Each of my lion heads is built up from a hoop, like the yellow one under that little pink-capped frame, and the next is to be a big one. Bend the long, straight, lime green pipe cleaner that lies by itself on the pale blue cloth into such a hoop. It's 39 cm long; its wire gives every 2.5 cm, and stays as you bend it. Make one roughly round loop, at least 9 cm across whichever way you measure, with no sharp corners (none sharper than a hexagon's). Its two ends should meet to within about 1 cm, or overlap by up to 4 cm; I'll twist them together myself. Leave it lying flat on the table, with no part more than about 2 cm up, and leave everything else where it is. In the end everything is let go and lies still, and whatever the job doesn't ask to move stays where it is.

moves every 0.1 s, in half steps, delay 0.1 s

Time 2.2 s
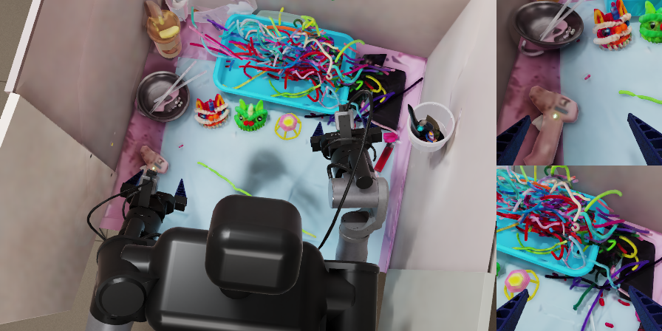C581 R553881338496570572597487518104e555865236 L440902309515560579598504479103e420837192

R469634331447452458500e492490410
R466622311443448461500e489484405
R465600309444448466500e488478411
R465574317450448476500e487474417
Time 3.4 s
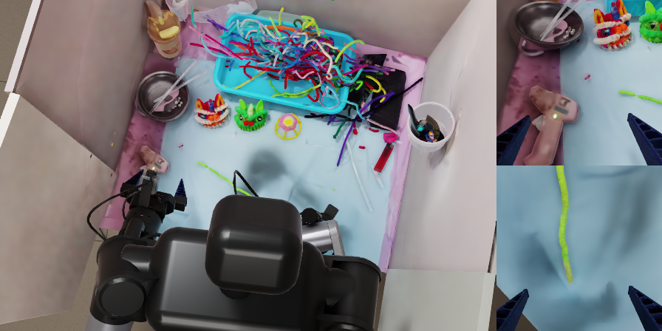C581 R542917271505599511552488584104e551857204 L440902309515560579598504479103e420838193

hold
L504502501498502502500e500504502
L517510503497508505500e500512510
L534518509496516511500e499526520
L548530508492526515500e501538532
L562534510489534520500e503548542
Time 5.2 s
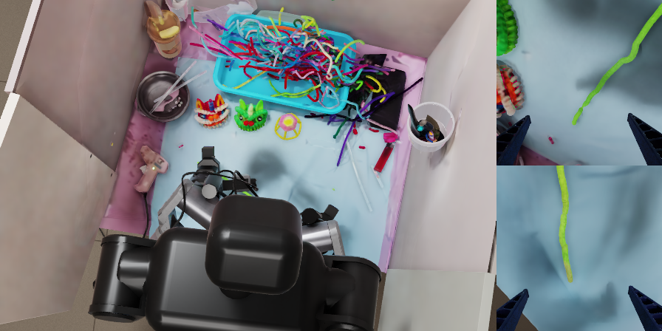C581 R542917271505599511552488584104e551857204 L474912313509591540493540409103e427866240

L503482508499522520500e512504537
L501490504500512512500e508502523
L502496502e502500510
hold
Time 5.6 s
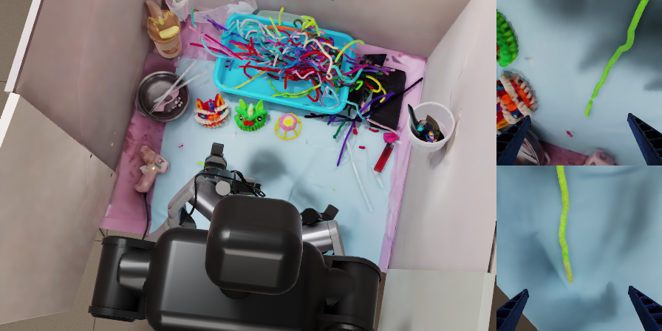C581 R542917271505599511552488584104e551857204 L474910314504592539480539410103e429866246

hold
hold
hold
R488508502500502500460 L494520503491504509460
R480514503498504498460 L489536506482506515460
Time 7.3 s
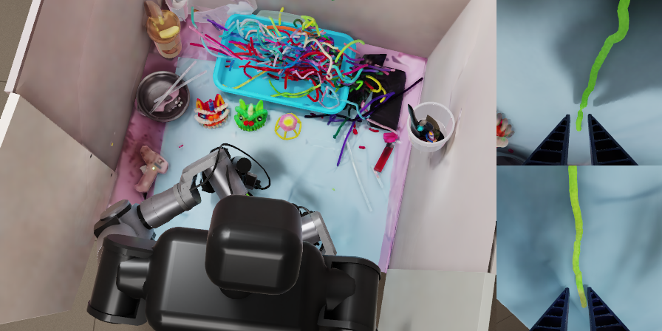C581 R535922272506600507556491583021e554860211 L470922316489597520467515407021e426862269

hold
hold
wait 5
R500504502 L500504500496500503500
R500508502498498502500 L498510498495498505500
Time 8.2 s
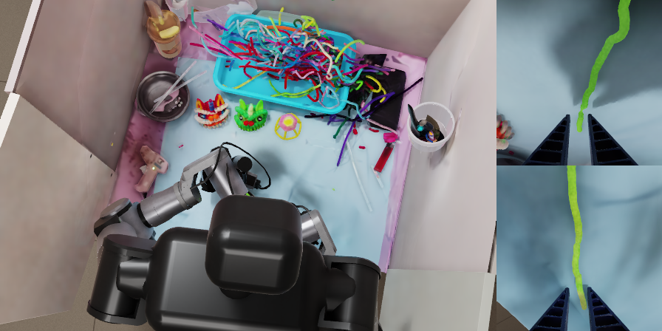C581 R535923272506600507556491583021e556861213 L470923316488597519466514407021e426862271

R501512504 L498510498493498505500
R503512506498498500500 L496510499491498506500e496482541
R501508504e523502519 L496508501493498505500e492478548
R501504504500500502479e523502515 L495502507501500504479
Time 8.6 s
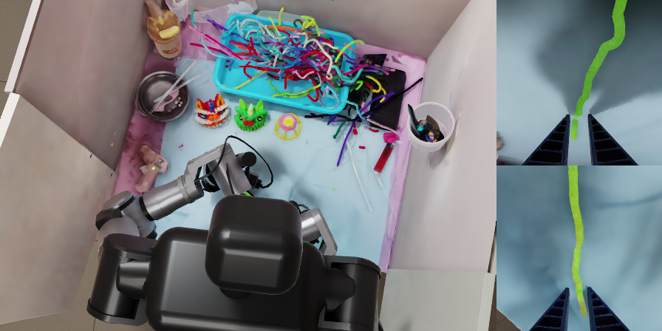C581 R535925273505600506555493583021e557861214 L470925315485598513467507406021e427860275

R502502502500498500479 L500500502500500500479
R500500500500500500491 L500498502500500500492
R500500500500500500495 L500498502500500500495
R500500500500500500495 L500500502500498500495
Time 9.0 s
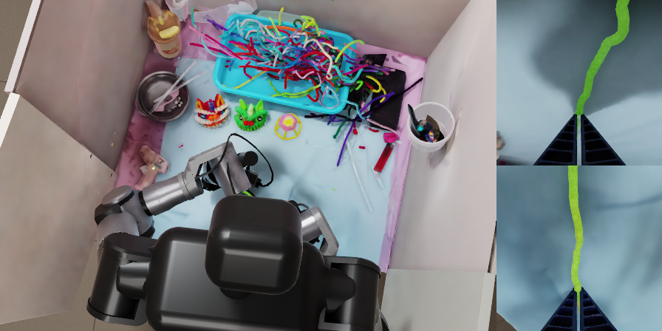C581 R535925273504600506555493583005e559861215 L470925315484598513467507406006e427859277

R500500500500500500495 L500500500500498500495
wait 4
R500494502502508502495 L505494505501486494495
R501488504505518503495 L508488513500470488495
R503490504507522505495 L510492513499464484495
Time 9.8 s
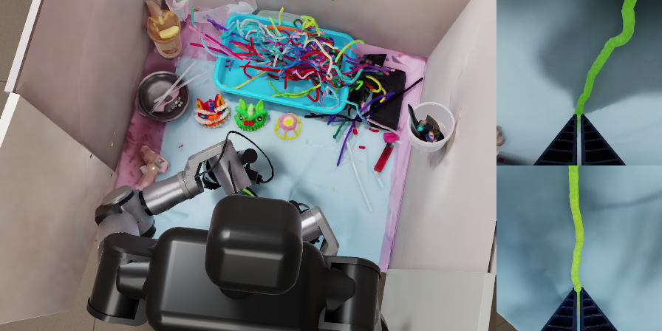C581 R535924273504600507560492580005e559861214 L471924317487598512478509403006e427859278

R503492504507522505495e509496492 L510496511497464484495e488492514
R505494503505522503495e512498498 L511498508497464484495e485488519
R502494510507518503495 L511494517499464484495
R504494510506520501495 L512494510499464484495
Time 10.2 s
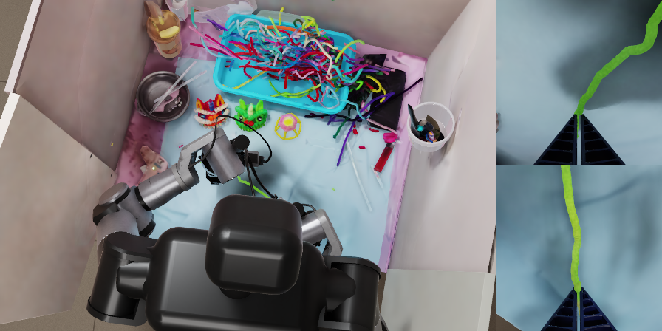C581 R536923275503599511571490569005e559860213 L473922320496600508506509401006e426858279

R505494505504522501495 L513496504497464484495
R509494503502522500495e505500503 L516496499497464482495e482496501
R511494504502520500495e511500506 L518496497499464482495e474494502
R511494508504518497495 L514494498502466486495
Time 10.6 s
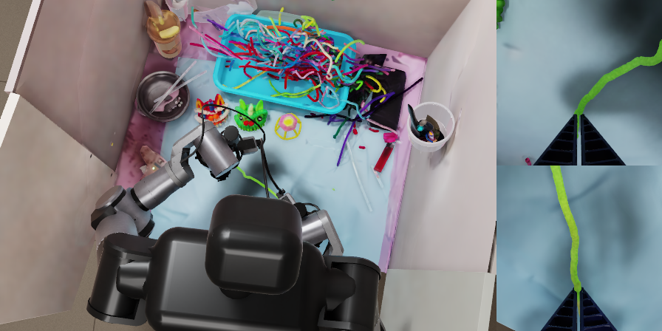C581 R537921276504599513581489557005e558860212 L476921320506600508534505406006e425859276

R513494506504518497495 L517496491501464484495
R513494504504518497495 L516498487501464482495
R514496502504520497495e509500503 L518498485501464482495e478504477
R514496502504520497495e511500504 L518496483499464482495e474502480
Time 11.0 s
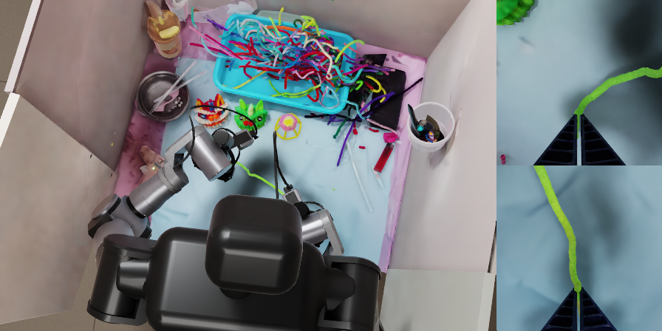C581 R540920277508599515587486546004e557860212 L479920319514598511556501417003e423860272

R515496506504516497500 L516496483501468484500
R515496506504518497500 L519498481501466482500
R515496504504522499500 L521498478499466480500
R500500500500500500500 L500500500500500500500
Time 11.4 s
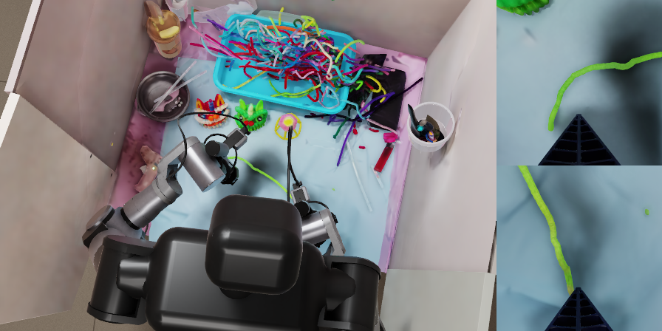C581 R543920277512598516593483532000e558860212 L483919316524595517577492437000e420862266

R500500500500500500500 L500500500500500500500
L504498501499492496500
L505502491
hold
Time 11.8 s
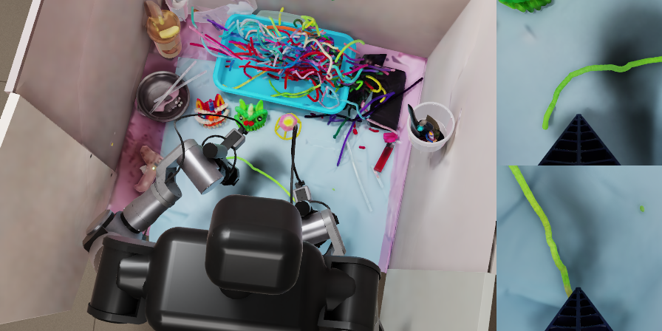C581 R543920277512598516593483532000e557860212 L483919316524596517577492437000e420862265

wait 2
R496500501500498500521 L501502506498508512521
R492500501500496502521 L498502512494518525521
R488500502500494502514 L497500519493522530514
R488500504500494502500 L495502519491522530500e528466589
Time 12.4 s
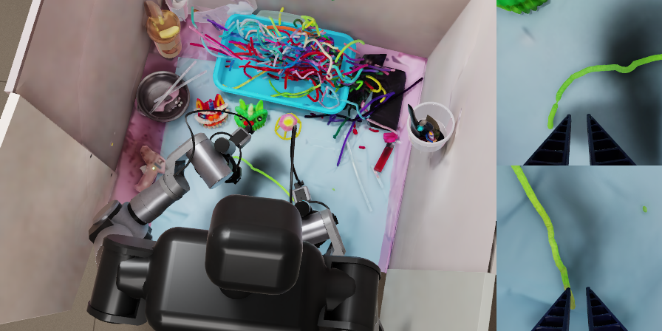C581 R542920277512598516593484533019e558860212 L483920317514598513573498431019e424861271

R490500504e519502515 L497504517492520528500e524460585
R492500503500494500500e521502517 L489502520496516525500
R494500503500494500500 L492502511495514521500
R492500501498496500500 L496502511495514519500
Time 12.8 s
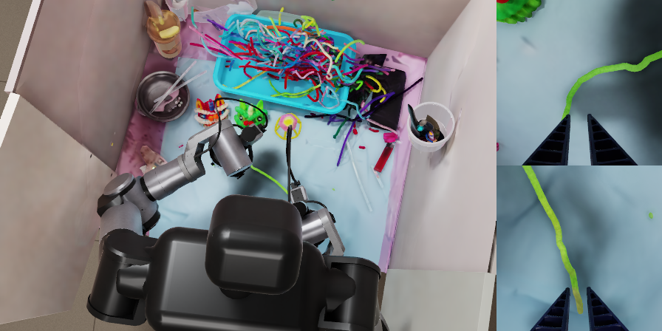C581 R541920278510598516592484536020e560860214 L482920320496600506562507422020e431854286

R492500501498496500500 L496502513493514521500e531462552
R492500503500494500500 L494502513493514521500e531456556
R496500501e513500508 L493498517500508514500
Re513500506 L497500505
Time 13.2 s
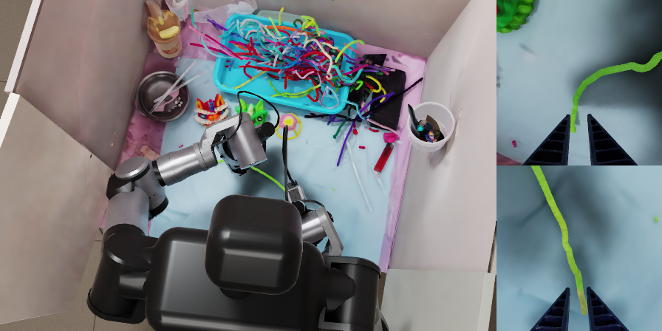C581 R539920278510598516591485538020e560861215 L481921322485599503554511417020e436849293

hold
hold
hold
L498508502492500501500
L498516502486500502500
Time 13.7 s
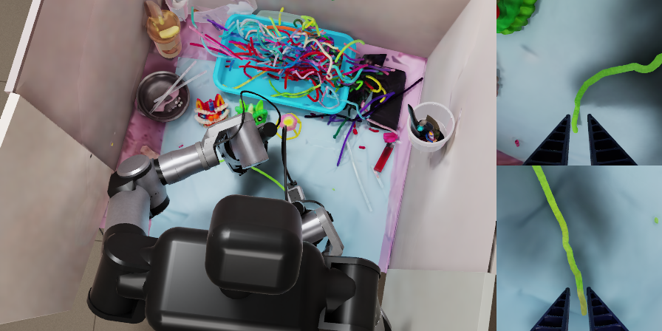C581 R539920278510598516591485538020e561861215 L481922322483599501553510416020e438848294

L499512504490498502500
L498510502490500504500e508474525
L500510502490500502500e511468531
L494510511492500503500
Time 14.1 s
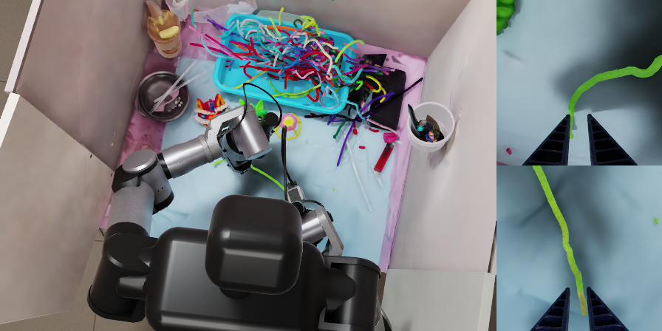C581 R539920278510598516591484538020e561861215 L481924321482598493553503415020e441845297

L495510505492500503500
L500506502496500503480
L500502502500500500479e502490510
L502500502500500500492e497490509
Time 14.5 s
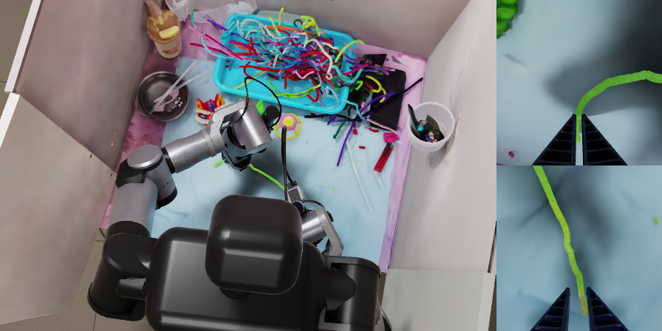C581 R539920278510598516591484538020e561861215 L481926322481598489553501415005e443843299

L499498504502500500495
L500500502500500500495
L500500500500500500495
L500498500513500492495
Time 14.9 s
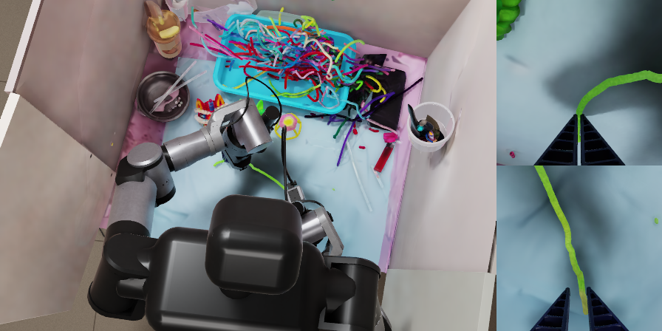C581 R539920278510598516591484538020e561861215 L481926322481598490553502415005e440842299

L502494502526500484495
L501498496531502479495
L505498493531502477495e418508481
L502500489516502487495e452500492
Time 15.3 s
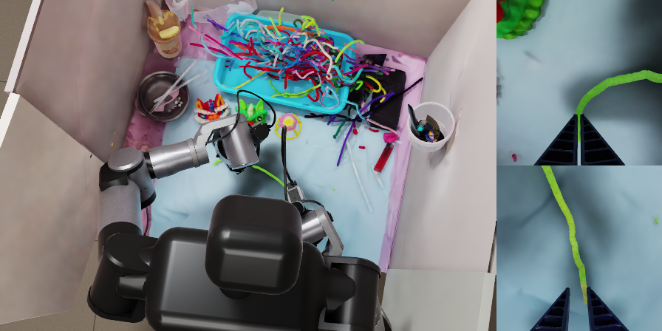C581 R539920278510598516591484538020e561861215 L481925324492599508555512417005e430844297

L501500494504504497495
hold
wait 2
R501506504496498503500e490502500
R501518508491492508500e470506501
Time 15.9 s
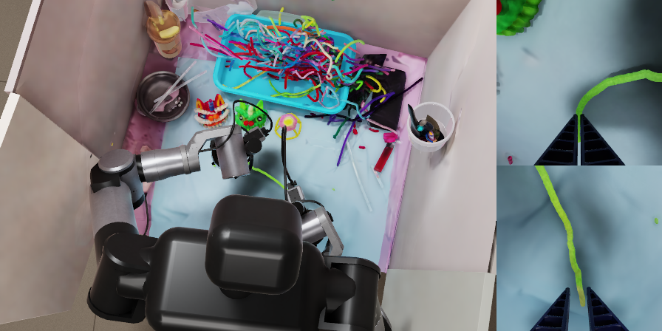C581 R539920278509598515590486540020e559861215 L481925323495599513554513417005e425844296

R503526508487492510500e454508501
R504524501487494510500e462506502
R504512499495500505500e482502501
R504502499
